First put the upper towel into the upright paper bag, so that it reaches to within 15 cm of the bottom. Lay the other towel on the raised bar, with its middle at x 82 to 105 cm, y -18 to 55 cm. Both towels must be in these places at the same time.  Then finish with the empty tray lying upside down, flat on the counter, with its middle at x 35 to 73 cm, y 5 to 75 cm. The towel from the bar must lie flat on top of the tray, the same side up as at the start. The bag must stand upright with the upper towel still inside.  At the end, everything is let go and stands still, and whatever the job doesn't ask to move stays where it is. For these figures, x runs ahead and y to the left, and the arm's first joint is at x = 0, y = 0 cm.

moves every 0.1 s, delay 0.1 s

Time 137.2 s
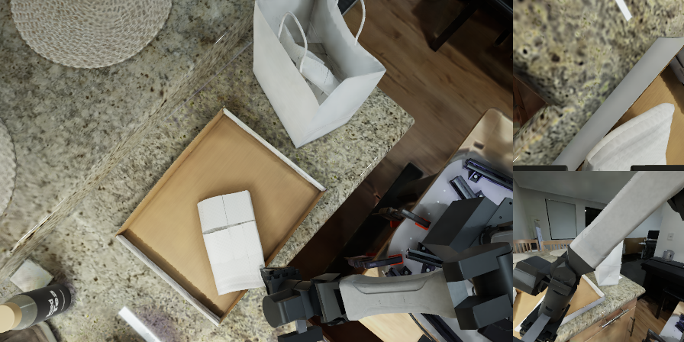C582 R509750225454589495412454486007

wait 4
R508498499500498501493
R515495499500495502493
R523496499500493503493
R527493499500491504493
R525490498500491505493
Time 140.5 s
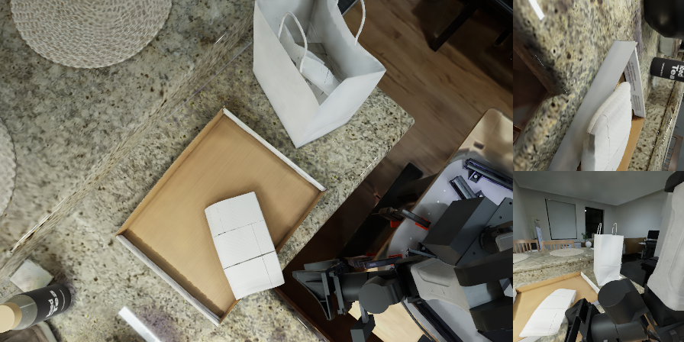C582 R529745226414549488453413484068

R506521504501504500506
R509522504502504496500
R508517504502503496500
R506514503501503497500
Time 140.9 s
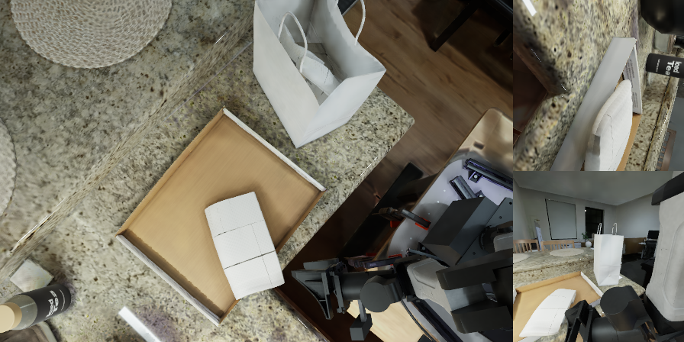C582 R529746226412546490456412485075

R506514503501502497500
R506515503501502496500
R505512502501502497500
R503506501
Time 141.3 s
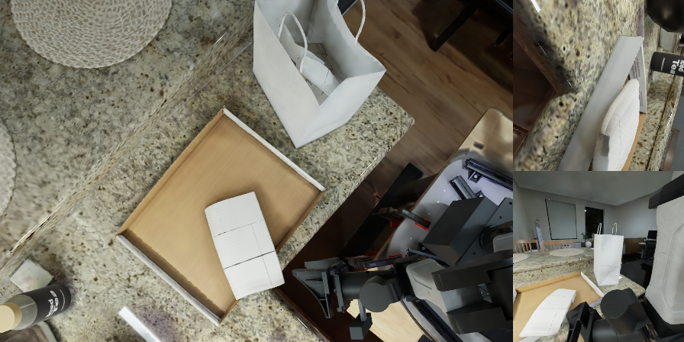C582 R530749227412547491454412484075

R502503500
hold
hold
hold
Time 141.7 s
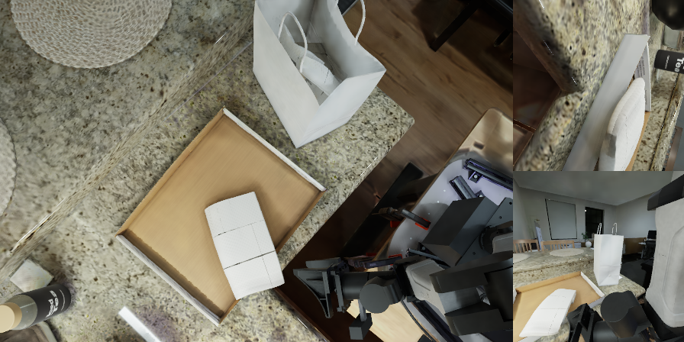C582 R531750227413548492453413485075

R491502500499500504500
R482504500497501509500
R474505499496501512500
R468501498496501513500
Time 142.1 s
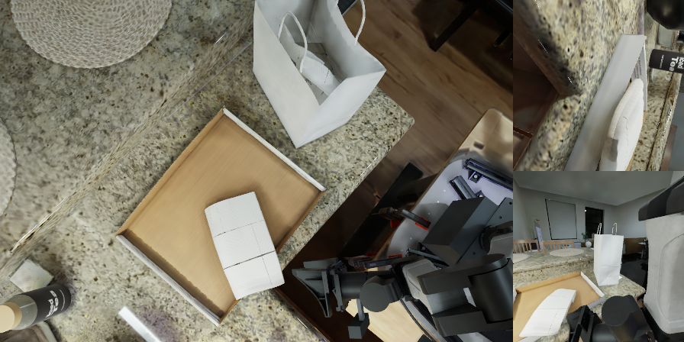C582 R529752227410543491458410487075

R466496498496501512500
R469495500497501510500
R475494500498501508500
R479494500498500507500
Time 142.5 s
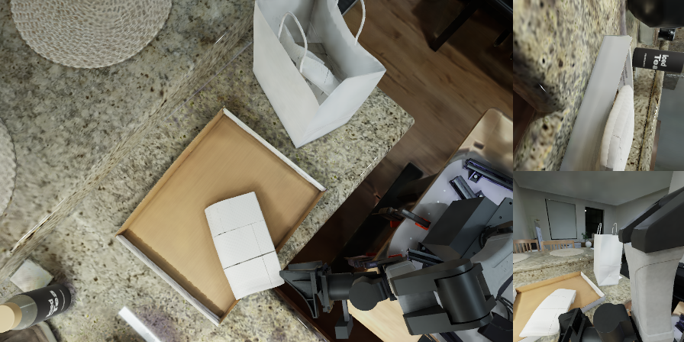C582 R520753225406533491468406491075

R480494501499500506500
R481494501499500505500
R482493501499500505500
R482493500499499505495
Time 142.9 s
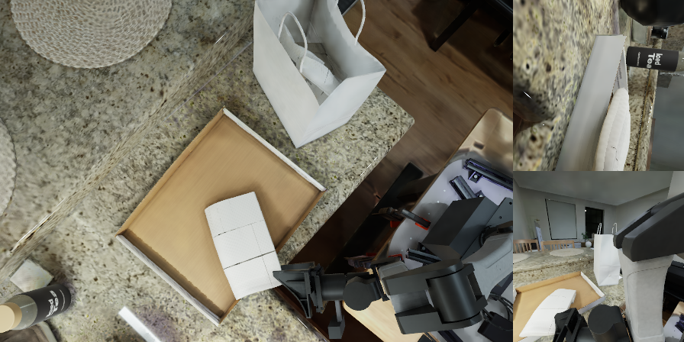C582 R517753225405530491471405492075

R482494501499499505494
R483494501499499505500
R486493501499499504490
R489493500500499504491
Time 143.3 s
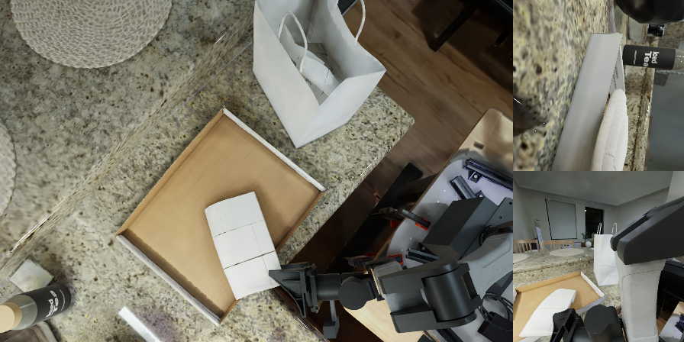C582 R515753225404528492473404493062

R490493500500499503495
R490493500500499503500
R490493500500499503500
R493495500
